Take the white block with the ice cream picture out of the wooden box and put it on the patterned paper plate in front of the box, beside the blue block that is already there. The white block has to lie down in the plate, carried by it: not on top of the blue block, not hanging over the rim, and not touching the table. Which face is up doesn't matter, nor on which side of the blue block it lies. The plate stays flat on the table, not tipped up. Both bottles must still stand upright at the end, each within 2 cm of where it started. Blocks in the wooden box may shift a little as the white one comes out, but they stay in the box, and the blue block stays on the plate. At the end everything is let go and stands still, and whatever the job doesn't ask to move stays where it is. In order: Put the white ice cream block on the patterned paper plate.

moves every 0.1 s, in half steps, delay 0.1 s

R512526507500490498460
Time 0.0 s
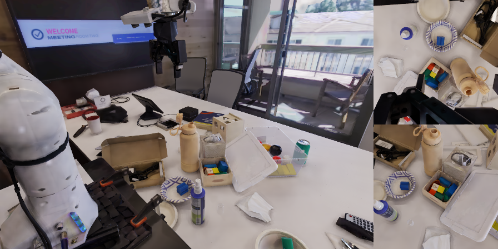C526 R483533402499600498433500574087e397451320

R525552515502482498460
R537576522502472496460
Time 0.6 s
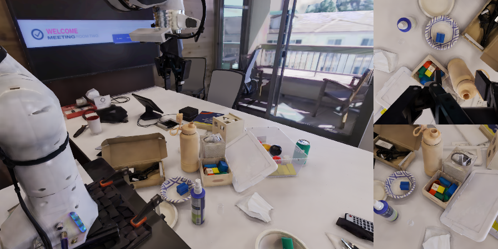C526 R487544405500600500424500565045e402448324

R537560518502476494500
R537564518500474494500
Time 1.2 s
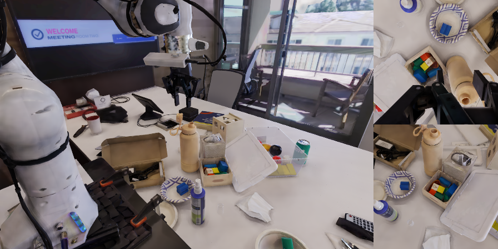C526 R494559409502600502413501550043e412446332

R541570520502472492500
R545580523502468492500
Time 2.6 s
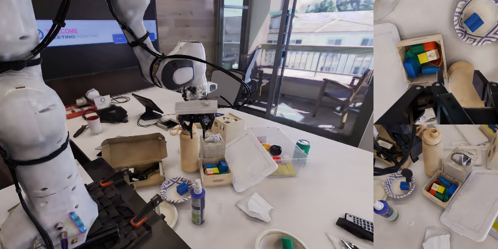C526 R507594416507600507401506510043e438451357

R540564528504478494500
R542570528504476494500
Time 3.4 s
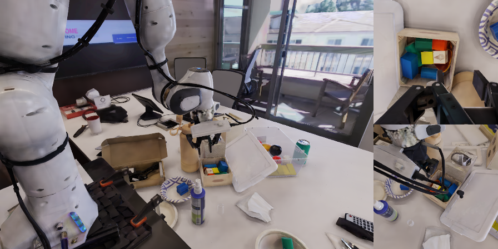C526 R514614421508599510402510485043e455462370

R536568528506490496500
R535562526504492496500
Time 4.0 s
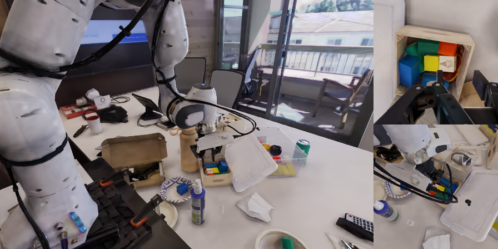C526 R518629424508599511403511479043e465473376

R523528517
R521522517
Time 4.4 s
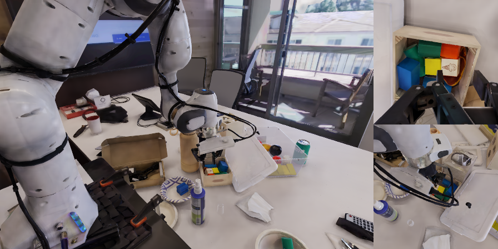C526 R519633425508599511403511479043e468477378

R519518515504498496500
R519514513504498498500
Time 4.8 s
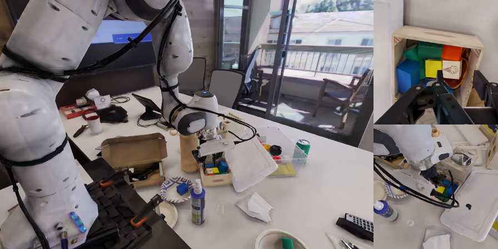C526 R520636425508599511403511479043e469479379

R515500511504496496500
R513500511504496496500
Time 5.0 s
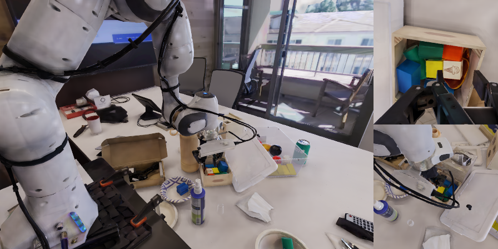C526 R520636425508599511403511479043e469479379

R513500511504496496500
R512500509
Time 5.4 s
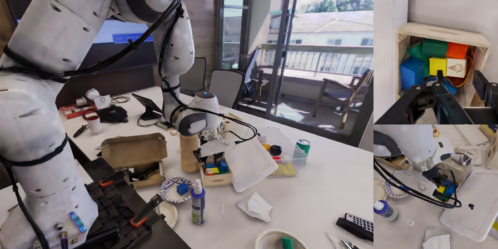C526 R521636426509599513403512479043e470480379

hold
hold
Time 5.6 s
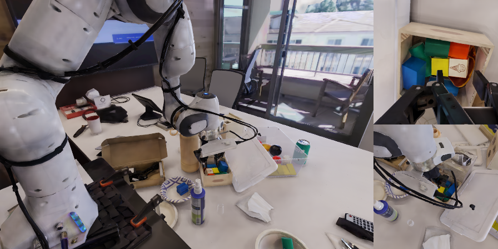C526 R522636427510599513403513478043e470480378

hold
hold
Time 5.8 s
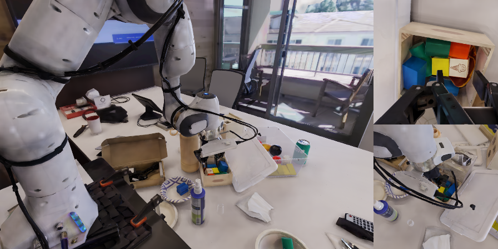C526 R522636427510599513403513478043e471480378

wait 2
R500514496
R502530494500498500500
R502540494
R504544496500496500500
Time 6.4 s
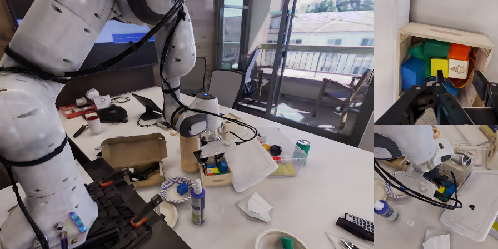C526 R522637427510599513403513478043e471481379

R504540498
R504534502
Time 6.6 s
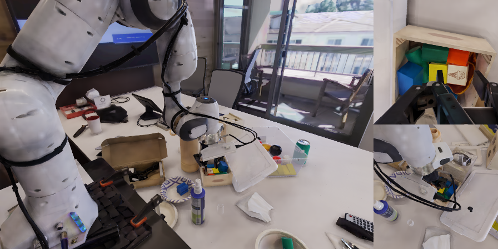C526 R521640426510599513404512477043e473483379

R504524504
R504518504
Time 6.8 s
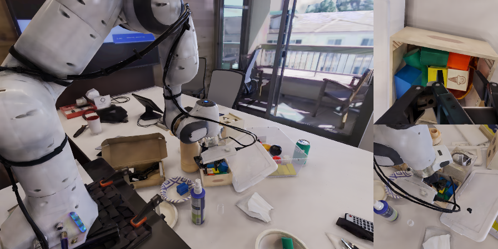C526 R522643426510599513404513476043e474486380

R504512504
R504508502
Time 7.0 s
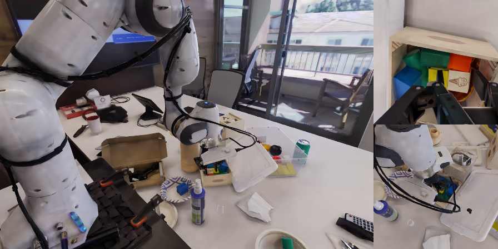C526 R522644426510599513404513476043e475487380

R506506504
R506504504
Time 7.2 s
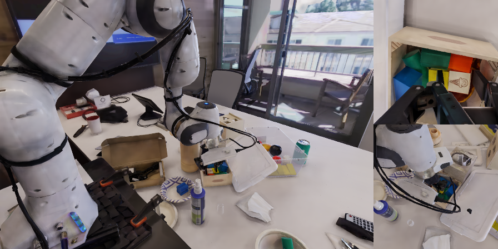C526 R522645426510599513404513476043e475487380

R508502508
R507500512
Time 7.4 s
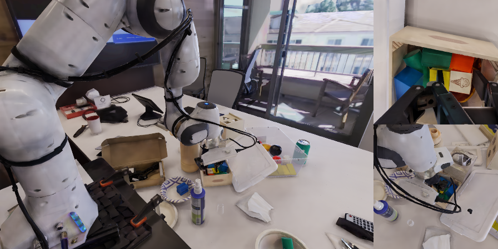C526 R522645426510599513404513476043e475488380

R507500516
R505500518
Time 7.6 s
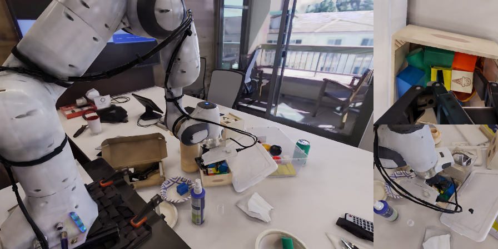C526 R523645427510599514404513476043e475488380

R505500520
R503500522
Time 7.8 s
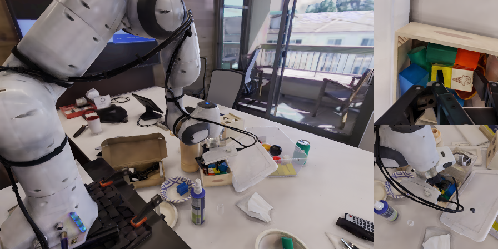C526 R524645428510598514404514476043e475488381

R503500524
R503500524
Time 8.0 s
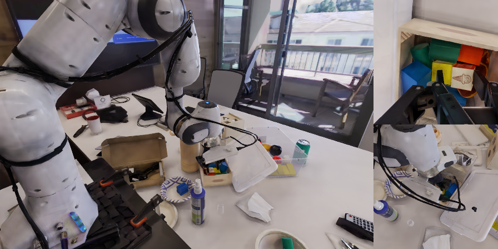C526 R524645429511598515404514476043e475488381

R499500518
R497500514496502504500
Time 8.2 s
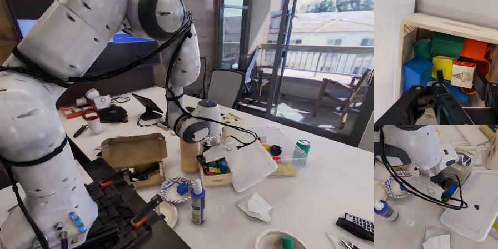C526 R525644432511598515404514475043e475489381

R494494508495490510500
R492486504493478516500
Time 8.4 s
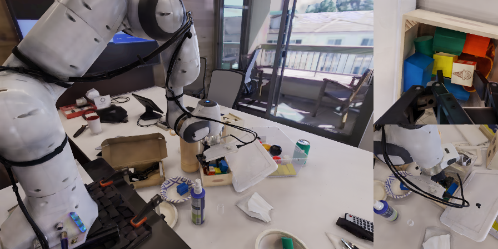C526 R524644433510598515404514474043e475489382

R492482502493468520500
R494478496493462522500
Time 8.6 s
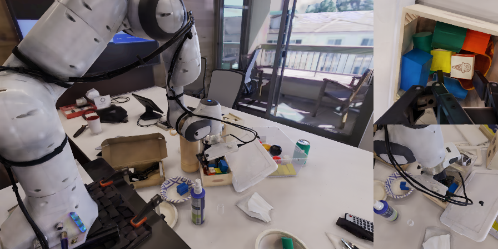C526 R524644434507599515406511469043e475489381

R492478494493460522506
R488480493493458522506
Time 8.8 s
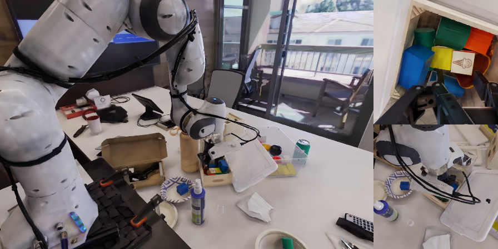C526 R524644434501599514409506460043e477488378

R486486495493456522505
R484488497493456522500
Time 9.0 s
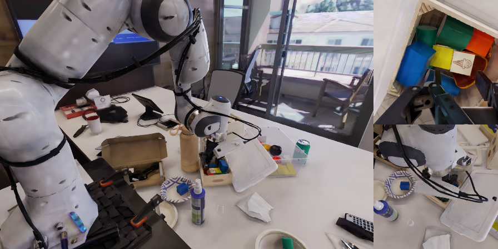C526 R524643433495599512413502450049e479488375

R484494499493456524500
R484500501493456524500
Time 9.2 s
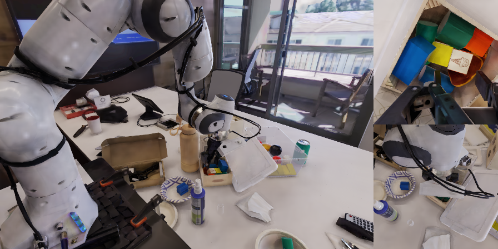C526 R523642433491599511418498443049e480488374

R488504501495470518500
R492506502497482512500
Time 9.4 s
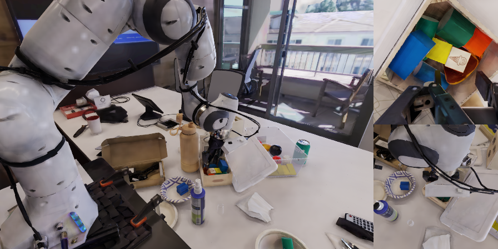C526 R522641433484598507426493433049e481489372

R492506500498490508500
R490504499496494506500
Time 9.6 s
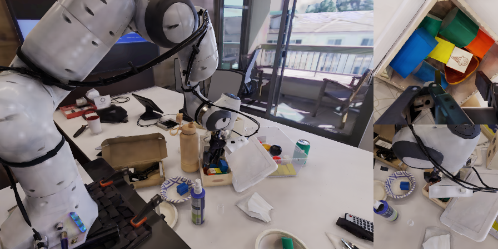C526 R522641433482598507429492430049e482490372

R490502499496496506500
R490500499496498506500
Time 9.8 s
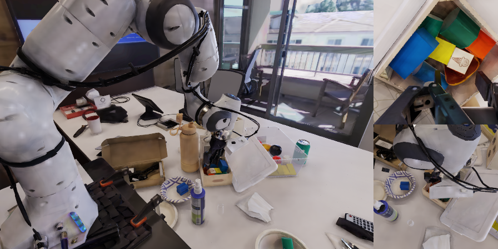C526 R522642433482598506430492429049e482491372

R492498500
R496500500
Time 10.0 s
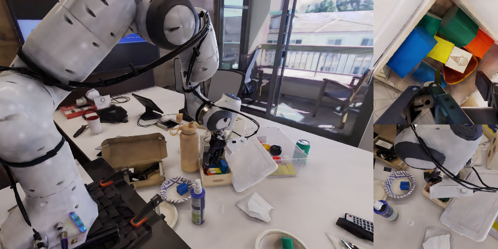C526 R522642433480598505430490429049e482491372

hold
hold
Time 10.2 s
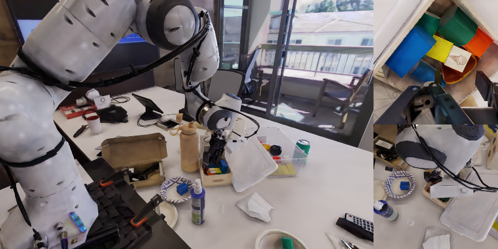C526 R521642433479598505431489429049e482491372

hold
hold
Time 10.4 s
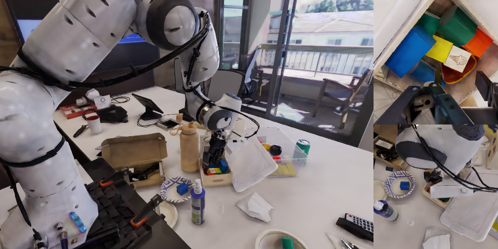C526 R521642433479598505431488429049e482491372

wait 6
R502508498498502496500
R504516500494504492500
R504522500495506490500
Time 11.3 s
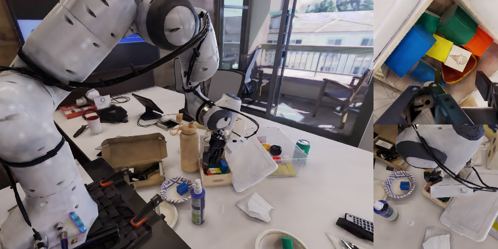C526 R521642433479598504431488429049e482491373

R506522502495506490500
R506522504495506488500
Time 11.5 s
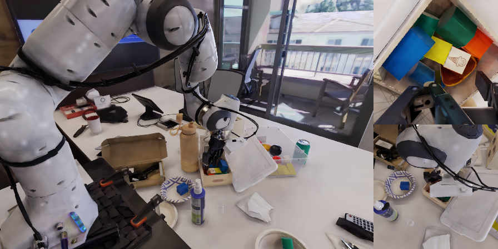C526 R521643433480598502430488429049e481492374

R510522501495508488500
R512520501497506490500
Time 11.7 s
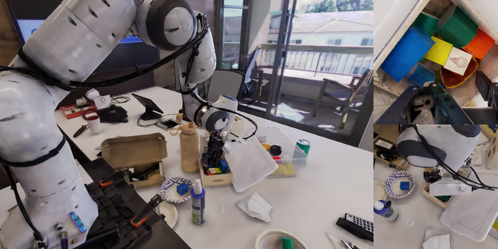C526 R520645433482598501430488430049e481492376

R510518499498506492500
R512514499500504494500
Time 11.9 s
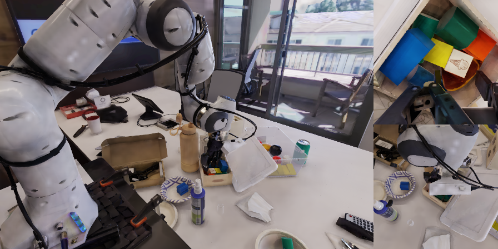C526 R520646433483599500429488431049e480493377

R512512499502504494500
R510508501502504494500
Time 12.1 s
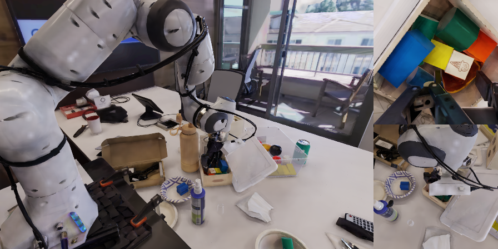C526 R521647433484599500429488431049e480493377

R508506500502504494500
R508504502502504494500
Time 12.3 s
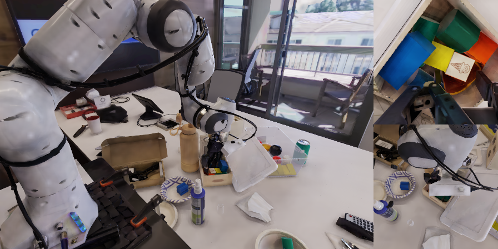C526 R521647433484599500429488431049e480494377

R508504500502504496500
R504504500
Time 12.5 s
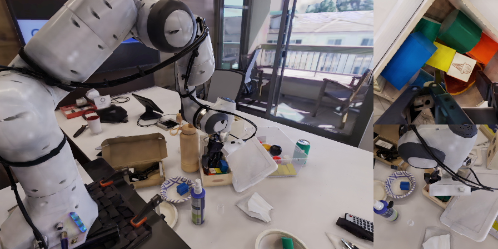C526 R522647433485599500428489431049e481494378

hold
hold
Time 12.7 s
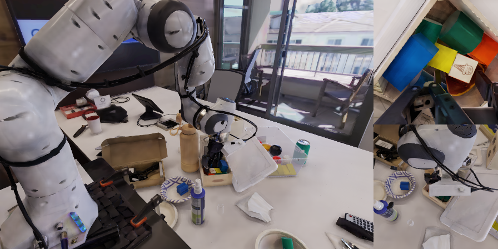C526 R522648433486599501428490432049e481494378

hold
hold
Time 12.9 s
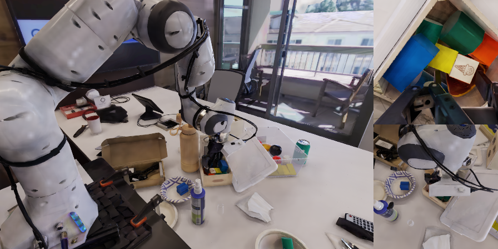C526 R522648433486599501427490432049e481494378

hold
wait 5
R498498498500500500471
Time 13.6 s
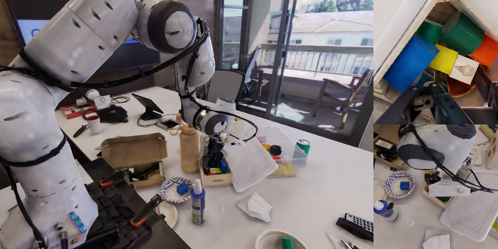C526 R522648433486599501427490432049e481494377

R498498498500500500471
R498498498500500500473
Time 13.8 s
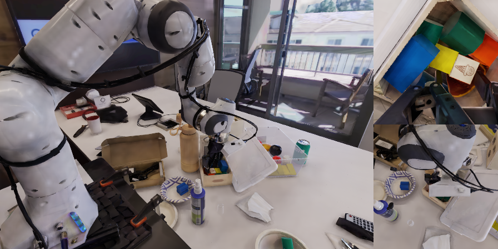C526 R522648433486599501427490432042e481494377

R498498498500500500483
R498498498500500500488
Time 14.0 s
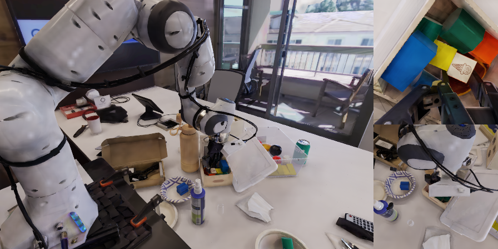C526 R522648433486599501427490432032e481494377

R498498498500500500488
R498498498500500500488
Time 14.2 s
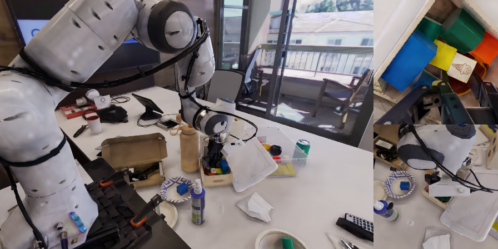C526 R522648433486599501427490432032e481494377

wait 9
R500482502
R500468502
R498432496498496498490
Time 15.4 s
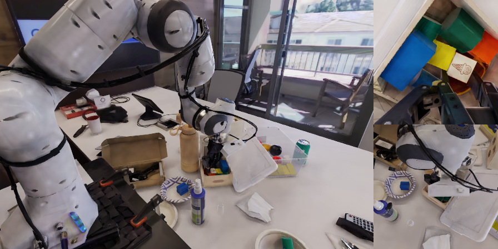C526 R522647432486599501427491432032e481493377

R494404492498492498490
R470386468494486496490
